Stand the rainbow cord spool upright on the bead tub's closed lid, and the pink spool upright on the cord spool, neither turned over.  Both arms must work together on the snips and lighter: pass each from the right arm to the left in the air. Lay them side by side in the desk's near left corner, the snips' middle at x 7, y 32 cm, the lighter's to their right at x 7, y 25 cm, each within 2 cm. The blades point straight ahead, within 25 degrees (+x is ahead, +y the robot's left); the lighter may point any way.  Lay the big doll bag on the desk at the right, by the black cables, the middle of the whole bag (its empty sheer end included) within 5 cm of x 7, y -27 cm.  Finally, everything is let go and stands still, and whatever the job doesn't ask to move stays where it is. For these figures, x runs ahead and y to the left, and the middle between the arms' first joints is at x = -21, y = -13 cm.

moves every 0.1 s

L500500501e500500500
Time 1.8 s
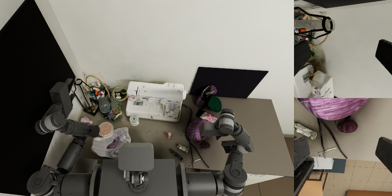C558 R595767342501600497600499500086e633738321 L399698391502541591504409541086e427722338

R503499501 L499500503499500502500e499498501
R503499501 L499502505497502503500e499496501
R502500501 L500504507495503504500e499493502
R502500501 L501505509493504505500e499492502
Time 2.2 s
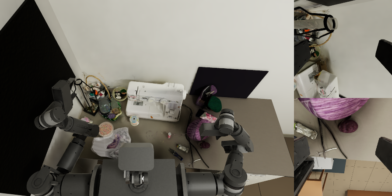C558 R595767342501600497600499500086e633738321 L400700393505547588511412547086e427720338

L501507511492506506500e499490502
L503508513492508508500e499490502
L505510514491509509500e499489502
L506511513489511509500e499486502
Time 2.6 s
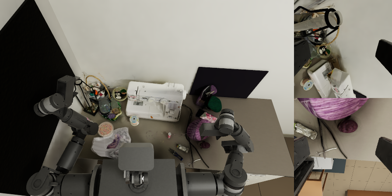C558 R596767342501600497600499500086e633738321 L402705399510560579530422556086e427716339

L508512513489513509500e498484502
L511513513489515510500e498485502
L513514511488517511500e498484501
L516514509489520511500e498482501
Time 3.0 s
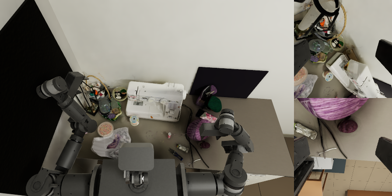C558 R596767342501600497600499500086e633738321 L409711404519576562556440556086e427708339

L518514507490522511500e498482500
L521514504489524511500e498481500
L523514501490526510500e497480499
L524513498491527510500e498481499
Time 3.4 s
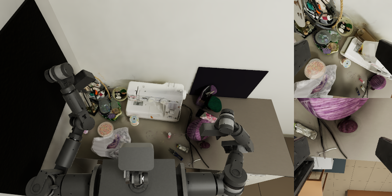C558 R596767342501600497600499500086e633738321 L418718405526586543581456539086e426701339

L526512495492529510500e498480498
L528510491492531509500e497480498
L528509487493531509500e497481497
L527508484495533509500e498481496
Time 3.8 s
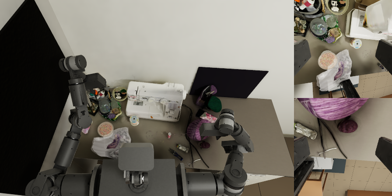C558 R596767342501600497600499500086e633738321 L433724399528595515596473492086e425692338

L527507482495533508500e497481496
L526505480495533507500e496481496
L523503477496533506500e496481495
L520502476497533506500e498483494
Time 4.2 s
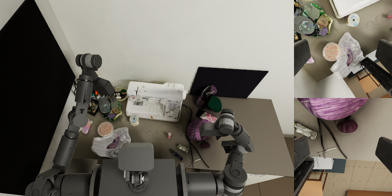C558 R596767342501600497600499500086e633738321 L445726389521598494581480445086e423684336

L518502476498532506500e498484495
L517501475498531505500e499486494
L514500475498529505500e498486495
L511500476498528504500e499488494
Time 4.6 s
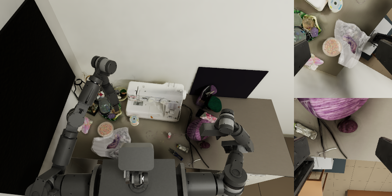C558 R596767342501600497600499500086e633738321 L453727377509598483546481413086e423678333

L508500478499526504500e498488495
L506500479499523504500e497488495
L505499482499521503500e499491495
L503499485499518503500e500493496
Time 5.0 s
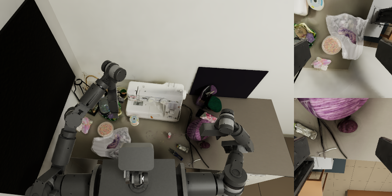C558 R596767342501600497600499500086e633738321 L455727368499598480517481403086e422673332

L501499487500515503500e497493497
L501500491500512502500e495493498
L500500495500508501500e499496498
L498499498501503501500e497497499
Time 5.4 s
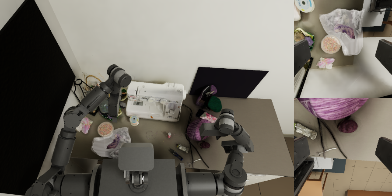C558 R596767342501600497600499500086e633738321 L456727362491597480497479402086e422671330

Le498498500
L499500502
L499500503
L499500503
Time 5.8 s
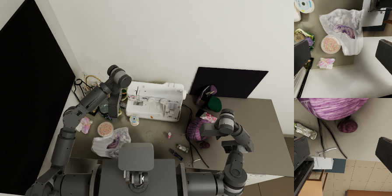C558 R596767342501600497600499500086e633738321 L457727362491598480496480402086e421671330

L499500502
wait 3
R492503498499496500500 L504505501501501498500
R483505496499492500500 L509510501502502496500
R469510493498486499485 L516519501505504494491
